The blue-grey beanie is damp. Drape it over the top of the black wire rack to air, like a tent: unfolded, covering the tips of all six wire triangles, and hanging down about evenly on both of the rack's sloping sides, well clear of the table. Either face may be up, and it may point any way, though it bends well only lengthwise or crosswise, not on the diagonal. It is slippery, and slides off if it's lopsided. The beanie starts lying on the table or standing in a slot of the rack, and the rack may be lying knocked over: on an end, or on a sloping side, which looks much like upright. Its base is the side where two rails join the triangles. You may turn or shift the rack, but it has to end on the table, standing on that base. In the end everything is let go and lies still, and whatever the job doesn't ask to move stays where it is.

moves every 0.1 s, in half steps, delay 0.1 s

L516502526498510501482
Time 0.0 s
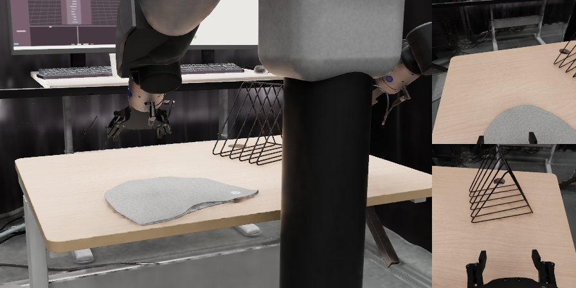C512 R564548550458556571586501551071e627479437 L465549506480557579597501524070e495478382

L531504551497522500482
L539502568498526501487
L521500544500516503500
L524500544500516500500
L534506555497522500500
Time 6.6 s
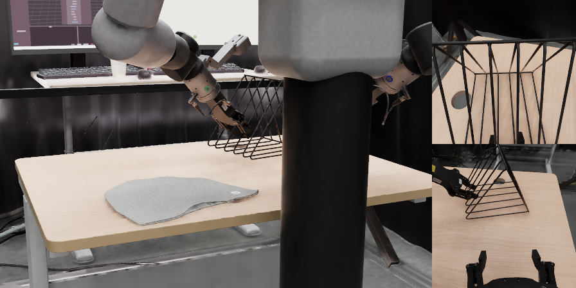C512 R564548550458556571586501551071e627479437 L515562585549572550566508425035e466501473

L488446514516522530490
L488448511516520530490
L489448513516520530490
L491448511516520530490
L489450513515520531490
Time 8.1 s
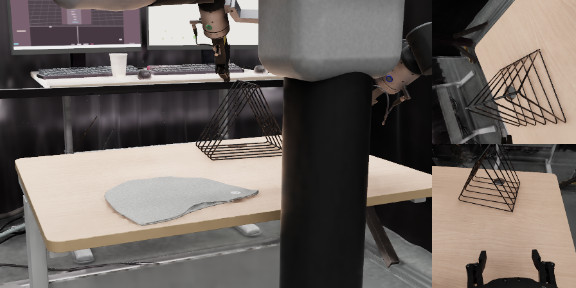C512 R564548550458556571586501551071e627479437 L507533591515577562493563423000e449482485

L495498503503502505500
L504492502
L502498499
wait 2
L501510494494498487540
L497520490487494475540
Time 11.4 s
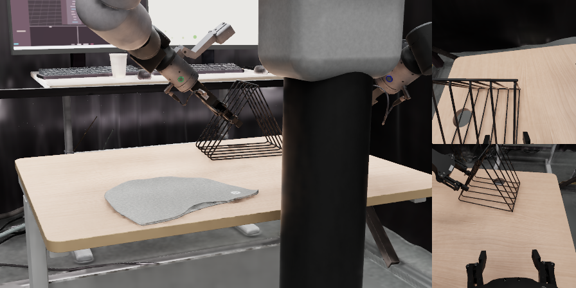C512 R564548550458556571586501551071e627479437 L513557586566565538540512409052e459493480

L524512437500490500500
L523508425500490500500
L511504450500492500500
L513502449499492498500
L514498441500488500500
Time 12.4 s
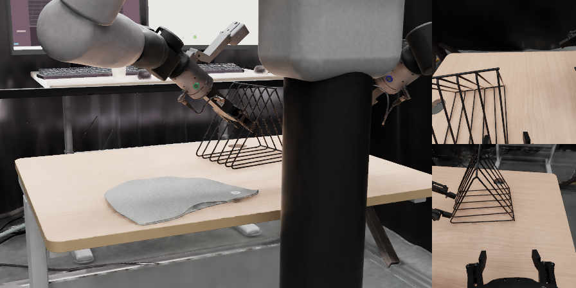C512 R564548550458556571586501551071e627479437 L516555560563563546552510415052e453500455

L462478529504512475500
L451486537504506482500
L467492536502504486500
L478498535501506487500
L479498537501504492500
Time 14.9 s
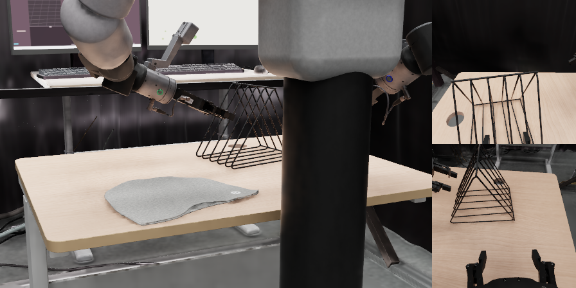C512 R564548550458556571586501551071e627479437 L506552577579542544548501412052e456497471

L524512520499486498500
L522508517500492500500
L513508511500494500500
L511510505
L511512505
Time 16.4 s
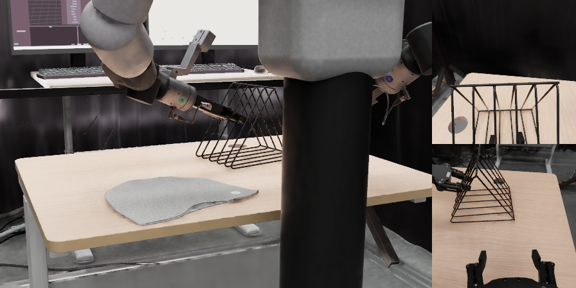C512 R564548550458556571586501551071e627479437 L514555583575540552557500418035e463500473

hold
hold
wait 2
L511484509490500514490
L523468515482500527490
L533452523481502533490
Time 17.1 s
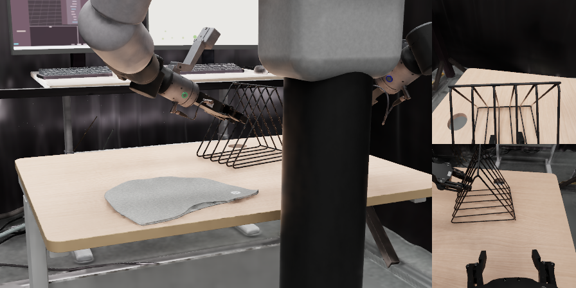C512 R564548550458556571586501551071e627479437 L516554584570552549558499418035e462498475

L537448525481502533490
L540450528481502533490
L541452530483504532490
L537452525485508530490
L532452521486512532490
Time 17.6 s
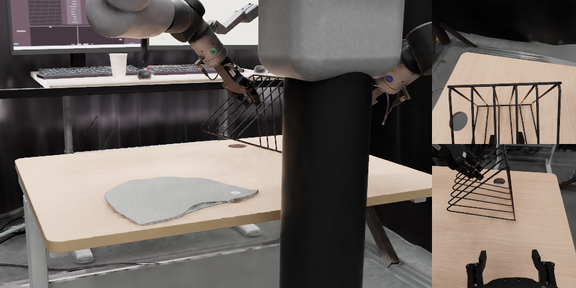C512 R564548550458556571586501551071e627479437 L523546589553577536557500418035e463491486

L511454505495520531490
L492454489502528528490
L474462477507530524490
L469466473509532523490
L468472471509534520490
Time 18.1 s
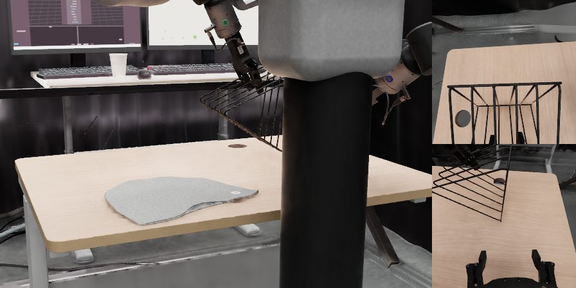C512 R564548550458556571586501551071e627479437 L522537586539589525537509408035e461479496

L468476471508534519490e452452502
L466480473510534517490e453450499
L462482478510536517490
L462486478509536516490
L465488481509536516490
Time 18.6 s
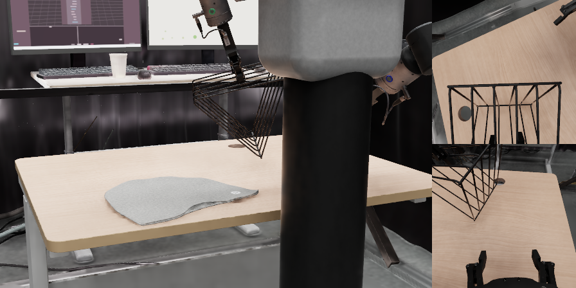C512 R564548550458556571586501551071e627479437 L513533577531593520501521402035e449469495

L466490483508536514490
L466490487506536513490e474452501
L467492491506536513490e476448505
L464490498510536515490
L467492501509536513490
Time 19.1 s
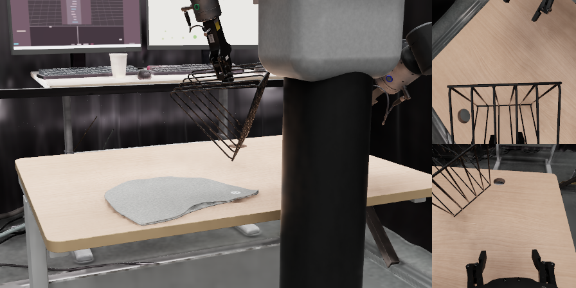C512 R564548550458556571586501551071e627479437 L506532573527595516469524408035e444461495

L471494501506536513490
L473496507505536514490e504458517
L476498512505536514490e508454521
L478496518506536515490
L484498519506536515490
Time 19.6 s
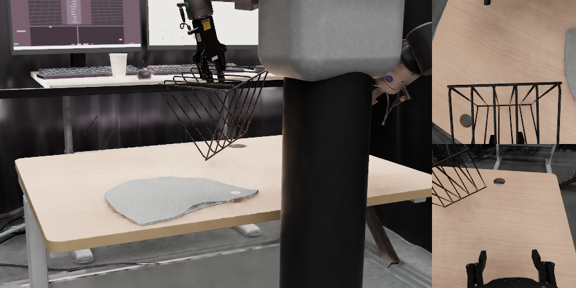C512 R564548550458556571586501551071e627479437 L500533573521597512438523425035e444453498

L489500520506534515490
L492502520509534516490e525470524
L497504524509534516490e527468525
L494504526508534519490
L500510527508534519490
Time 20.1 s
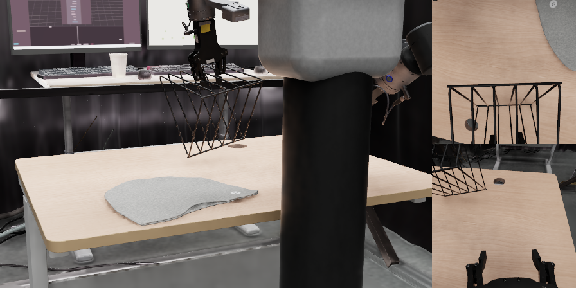C512 R564548550458556571586501551071e627479437 L497535578511599513415516450035e450448503

L504514527510534517490
L509520523513532518490
L508524521514530520490
L510528507518526519490
L513532494523522515490
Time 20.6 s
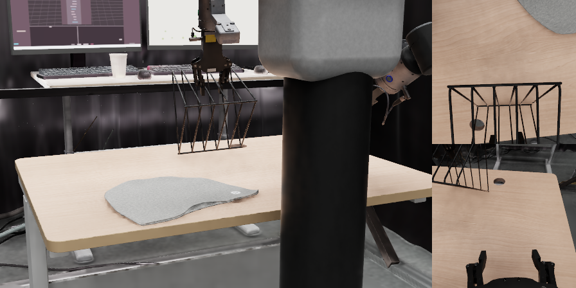C512 R564548550458556571586501551071e627479437 L498540584498597523403503478035e455448506

L514534471531514510490
L510534456536506506490
L512536448535502505490
L512538448535502505490
L509540454532502504490e479550471
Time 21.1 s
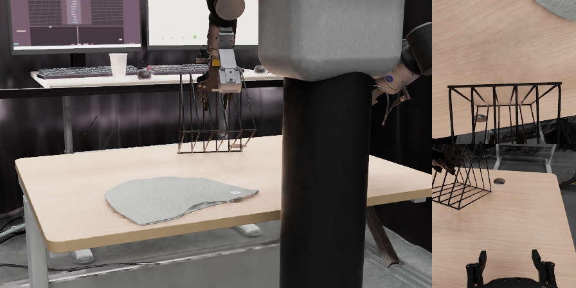C512 R564548550458556571586501551071e627479437 L500548578492584553401499486035e448452501

L508538460526500502490e488550476
L507532468520498501490
L503520480511500502490
L503518483508500501490
L501516487511500502490
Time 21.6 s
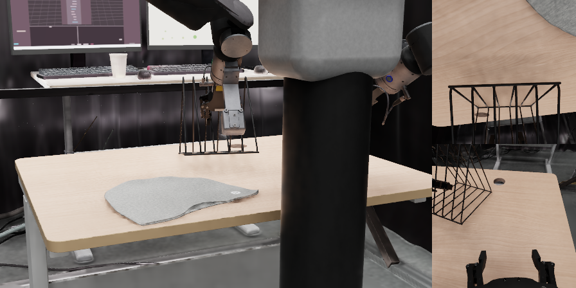C512 R564548550458556571586501551071e627479437 L501554571490572569401500486035e446461497

L504518488510500500490
L505516489508500501490
L503514490508500501490
L501514492508500501490
L501512492508500501490
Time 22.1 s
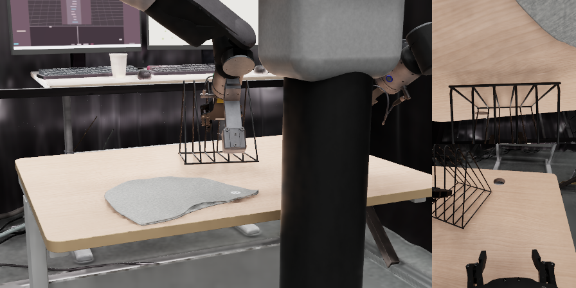C512 R564548550458556571586501551071e627479437 L501557569489565575401500486035e447465496

L500510493
L499506496
hold
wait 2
L500502500500500500518
L500500500500500500518
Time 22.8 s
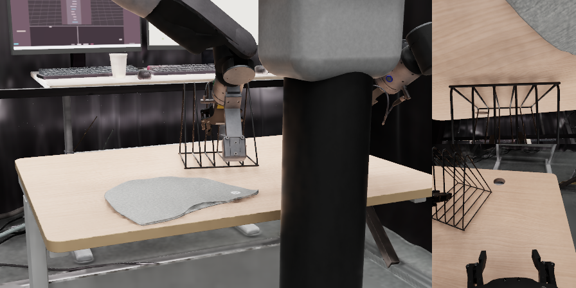C512 R564548550458556571586501551071e627479437 L501559568489563577401500486035e448467495

L500500500500500500516
L501498502500500500505
hold
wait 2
L503484480
L505468462
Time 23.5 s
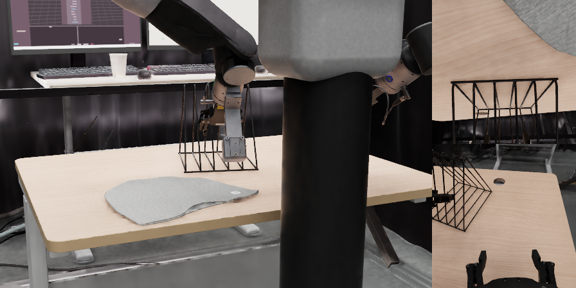C512 R564548550458556571586501551071e627479437 L501558566489563577401500486052e447466495

L508462453
L508460453
L503482456491490494500
L499506461481480487500
L500512468477478485500
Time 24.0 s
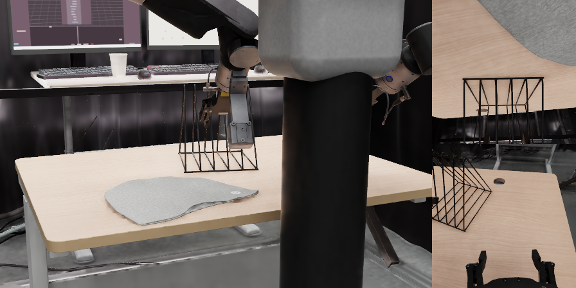C512 R564548550458556571586501551071e627479437 L502553555486568572402502479052e444464493

L501512467477478485500
L501512470477476485500
L501514467477476485500
L500512468477478485500
L499512467477478485500e494492499
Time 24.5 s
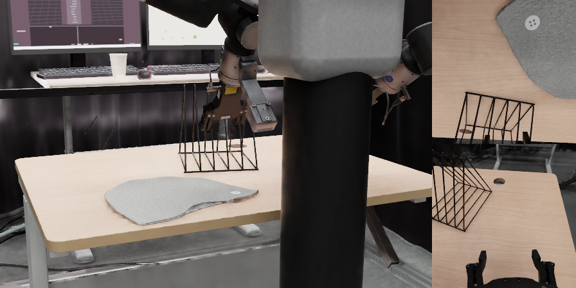C512 R564548550458556571586501551071e627479437 L502557547483583553409508460052e442466491

L500512468477476485500e497490502
L499510474478478486500
L499512474480478485500
L498514470477476485500
L497516465477476485500e493492497
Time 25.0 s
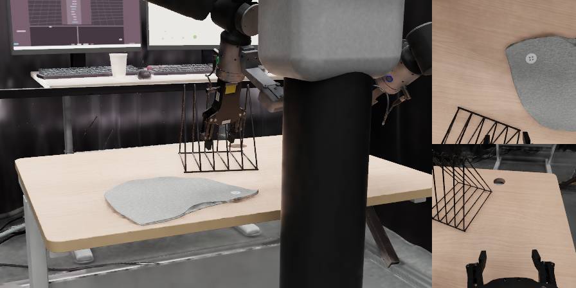C512 R564548550458556571586501551071e627479437 L502560538487594530420508440052e441466489

L495514469478476486500e493488500
L490516473479476488500
L495520472478476486500
L498514484486486490500
L498516494494492495500e503492508
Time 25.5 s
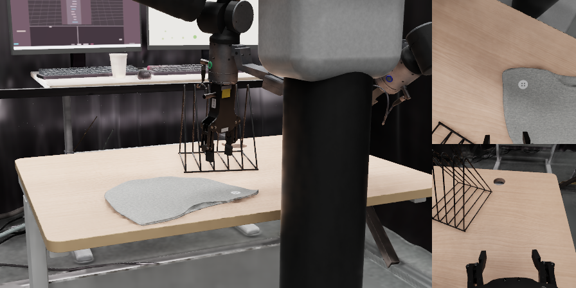C512 R564548550458556571586501551071e627479437 L502565529495600508434503425052e439466487

L499522496495494496500e506490513
L493522497494496499500
L497518500496496498500
L500518497496496498500
L502516496
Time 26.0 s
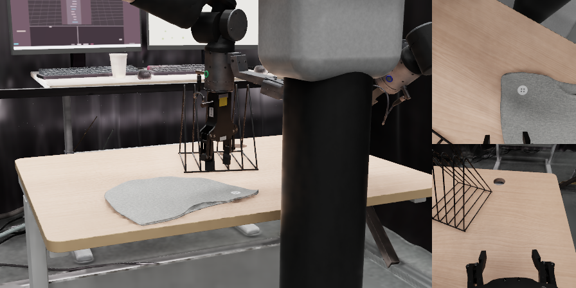C512 R564548550458556571586501551071e627479437 L501570527498600502438500421052e440466488

L502514499498496497500e505496507
L500514497498496497500e503494508
L496510501497498500500
L498506501
hold
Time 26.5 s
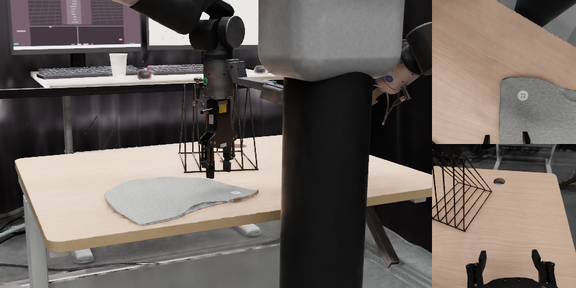C512 R564548550458556571586501551071e627479437 L501572527500600500440500420052e441466489

hold
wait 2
L504508495
L507514493500504500500
L507516493
L505516494500504500500
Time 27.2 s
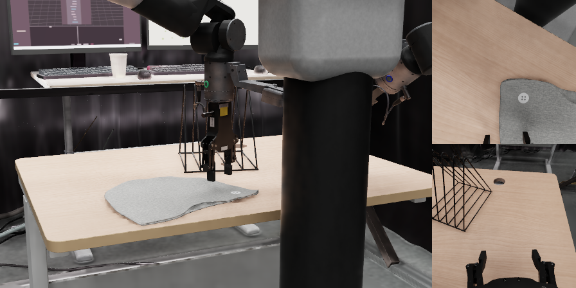C512 R564548550458556571586501551071e627479437 L502574526500600500439500421052e441467489

L505514494
L505514494500504500500
L507512495
L504510495
L502506496501502502460
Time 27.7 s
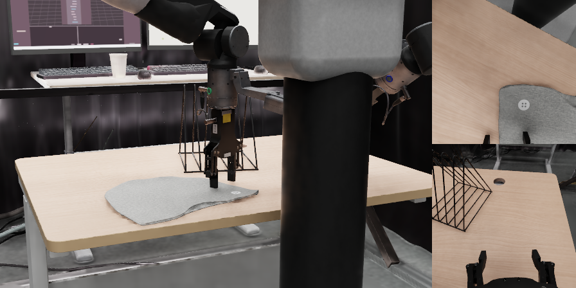C512 R564548550458556571586501551071e627479437 L504577525500600500437500422052e443469490

L500504497500502500460
L500504497500500500460
L495506493498500501476
L496502498500500500492
L497500500500500500492
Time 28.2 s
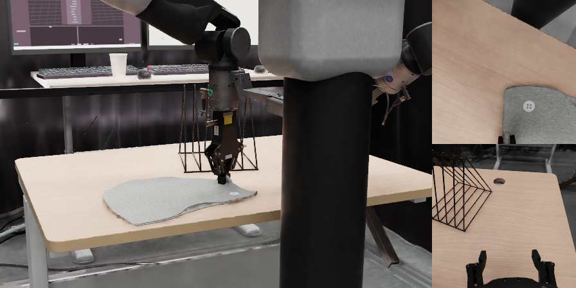C512 R564548550458556571586501551071e627479437 L504577525500600500437500423009e443469490

L500500500500500500492
hold
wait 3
L476462517496508505492
L453422534491514511492
L431412561496518515492
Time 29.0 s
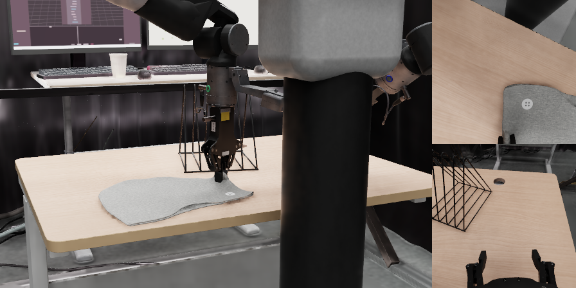C512 R564548550458556571586501551071e627479437 L501573525497600496434495425009e443466491

L422424570498520514492
L422446560498514511492e497432520
L432462556501510509492e500438517
L434470549503512510492
L455478534500508507492
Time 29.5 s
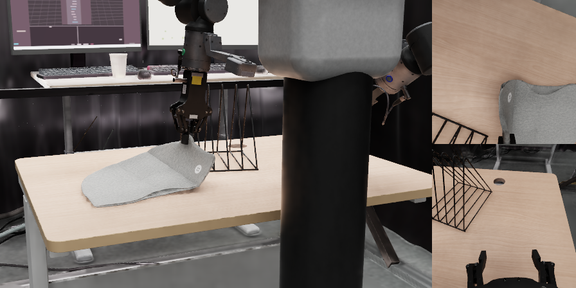C512 R564548550458556571586501551071e627479437 L483558539487599495424486437009e441450496

L457478533500508507492
L451476537500510507492e509460513
L439470546500512507492e512452516
L454476535500508507492
L457476536500508507492
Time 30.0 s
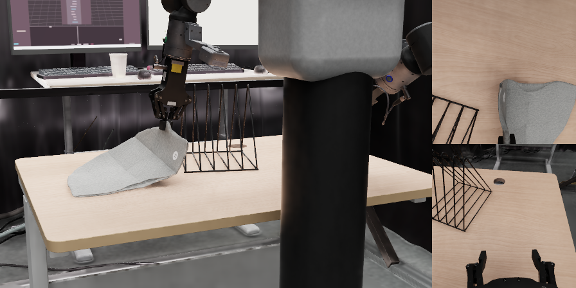C512 R564548550458556571586501551071e627479437 L471553547481598495419482444009e443442498

L454474540500514507492
L443468550503516510492e515468514
L461476535500510507492e516472513
L464472540501514509492
L463468548504522509492
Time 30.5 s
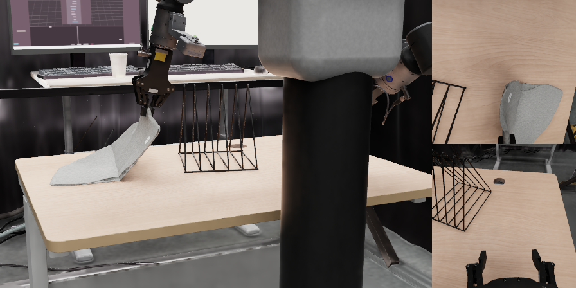C512 R564548550458556571586501551071e627479437 L462548555475597497415476454009e445437500

L462464554504522509492
L467460558504528509492
L471454567505534511492
L479452567506536513492
L485454565506536513492
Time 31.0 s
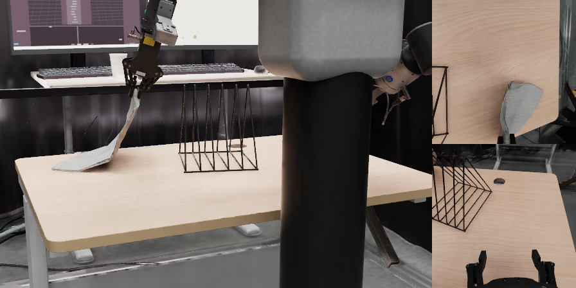C512 R564548550458556571586501551071e627479437 L454538571466594510407469480009e449433502

L490458561507536510492e505496504
L491458560507536510492e501496502
L497460558506534508492
L497458558507536510492
L497456561509536509492
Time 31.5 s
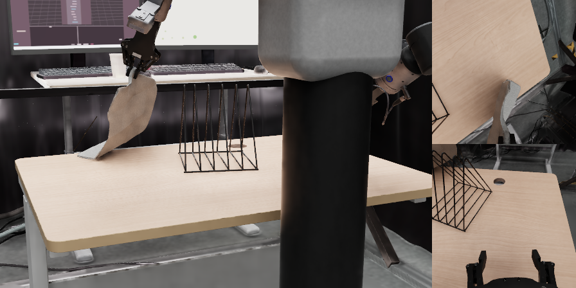C512 R564548550458556571586501551071e627479437 L452528586463589527409460510009e451430504

L497456558507536510492
L498458556505536511492
L503458552505536511492
L500474532505520507492
L498488511
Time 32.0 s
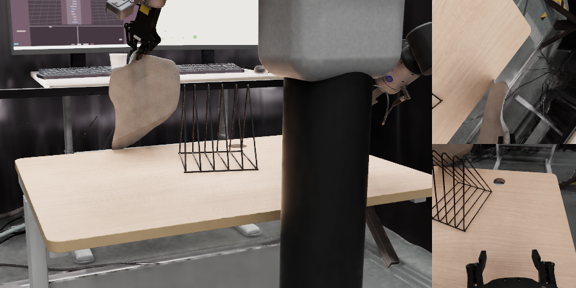C512 R564548550458556571586501551071e627479437 L452520598467585541418452533009e453427504

hold
hold
hold
hold
hold
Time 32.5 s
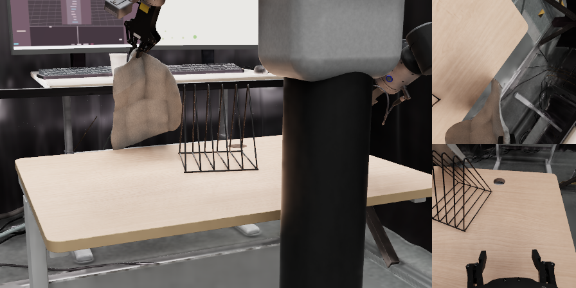C512 R564548550458556571586501551071e627479437 L452519598467584542419452533009e454426504

hold
hold
hold
hold
L510486517502516503492
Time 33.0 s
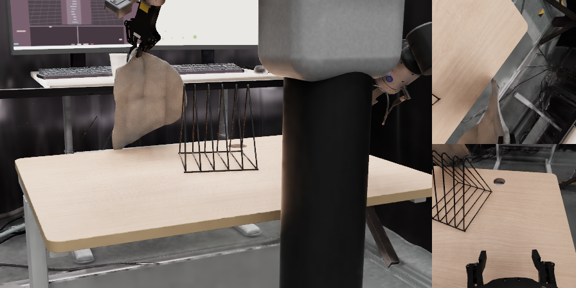C512 R564548550458556571586501551071e627479437 L452519598467584542419452533009e454425505

L519472533503532508492
L534464535501538509492
L544466528501538509492e503488498
L559472517501534509492e498494497
L572482505500530503492
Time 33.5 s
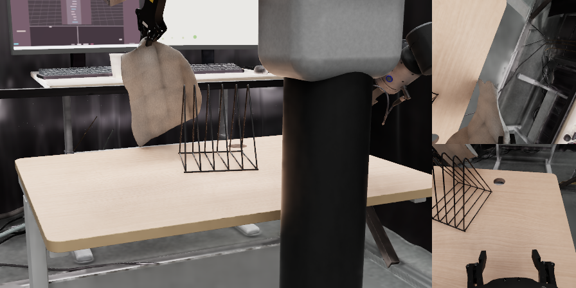C512 R564548550458556571586501551071e627479437 L460511606475581553437445555009e456421505

L563488499497524502492
L559484497498522504492
L566488493498522504492e504496502
L576490490498524504492e504500502
L557496491498516501492
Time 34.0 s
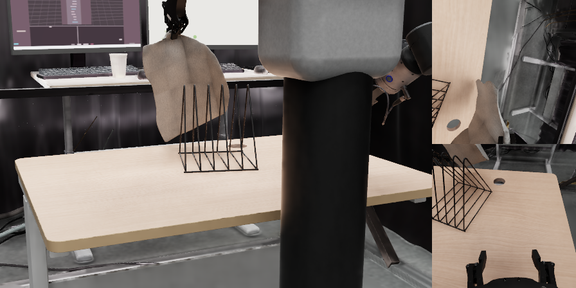C512 R564548550458556571586501551071e627479437 L475508605483581555451444567009e458418505

L552494483496516505492
L558486474495520511492
L564484469495522513492
L549482455494520519492
L534480441494516526492e515470494
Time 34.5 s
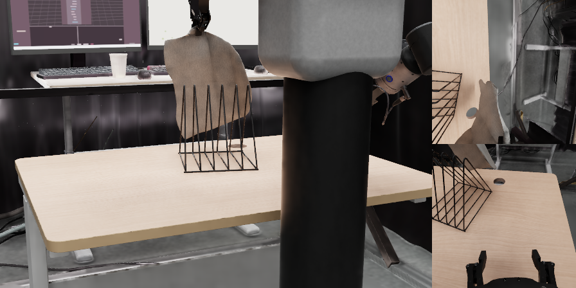C512 R564548550458556571586501551071e627479437 L490505598485582555470444577009e462413505

L523484452496512522492e511478495
L523484449495512521492
L513480439494512529492
L510482449495510523492
L511494446499502508492
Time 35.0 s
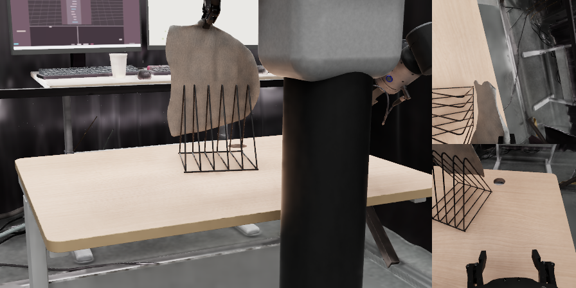C512 R564548550458556571586501551071e627479437 L494501584472581553490443582009e465407503

L508500435502494499492
L511506450
L513510449501498494492e490490490
L512512438501494494492e486490488
L505506455
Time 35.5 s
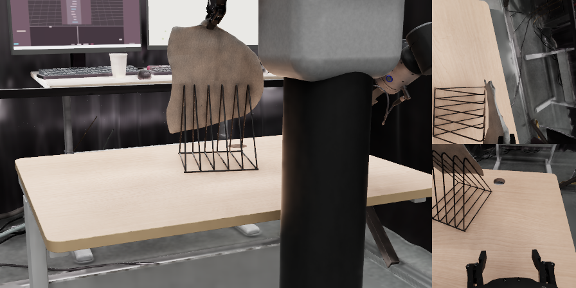C512 R564548550458556571586501551071e627479437 L496502572472580552485442580009e462406501

L506516457502498496492
L510528444503496493492e489502495
L510528451498498494492e511482495
L503526463500500497492
L503538456502496496492
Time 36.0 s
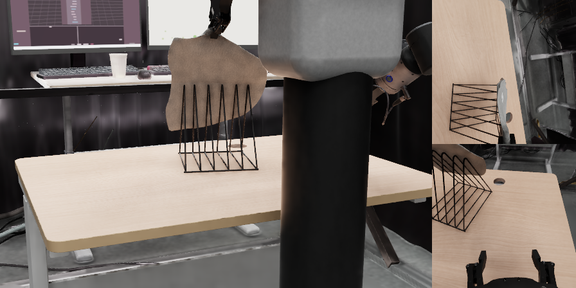C512 R564548550458556571586501551071e627479437 L498507560474581553480442579009e460405500

L506536459e513496505
L505542465499500496492e513500508
L501550467504500495492
L500546468
L503552473497498495492
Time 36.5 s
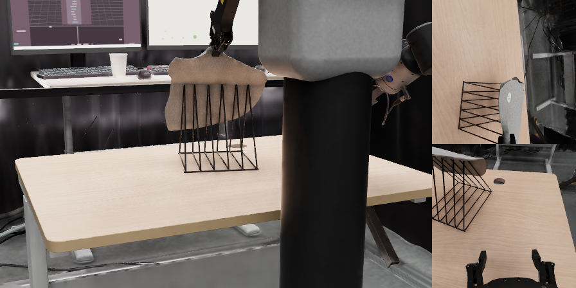C512 R564548550458556571586501551071e627479437 L499518551476581554476442577009e460409502

L504562478500498490492
L501550480498500494492e471560511
L497554485498500494492e463570507
L503568493502498489492
L500554490500498493492
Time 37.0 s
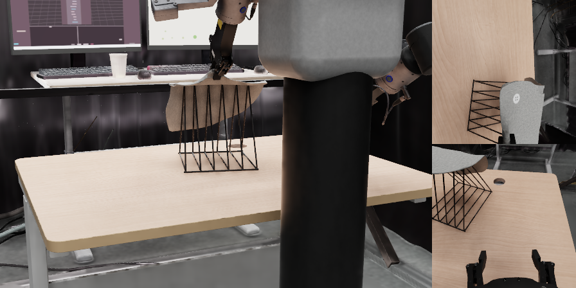C512 R564548550458556571586501551071e627479437 L499529549481581555472442576009e456419504

L496548498498500494492e473558497
L498548511501502492492e465564493
L495556503499500491492
L497534500
L495524503499500496492
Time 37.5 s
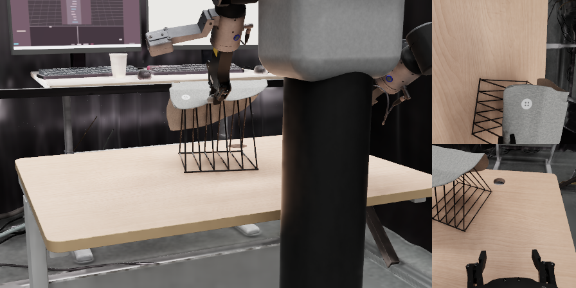C512 R564548550458556571586501551071e627479437 L499541551487582556470443576009e451432504

L499524508e480536489
L495526506500500497492e476542487
L500524503
L500516503499500496492
L499514506
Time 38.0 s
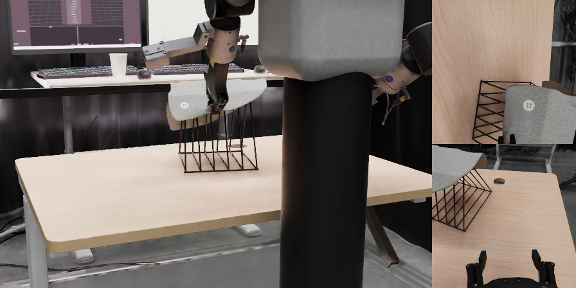C512 R564548550458556571586501551071e627479437 L499546552490582557469443576009e448438502

L498516504499500498492e485526489
L498516504500500497492e484530487
L498514501
L500508500
hold
